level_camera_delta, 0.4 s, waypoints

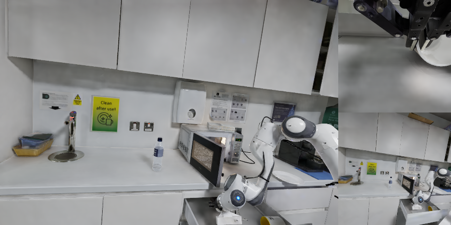R 365 667 962, -1 67 74, 99 -7 8, 10. Camera 509, 1 11 99, 99 -11 0

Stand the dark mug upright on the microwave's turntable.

R532509467485511498494
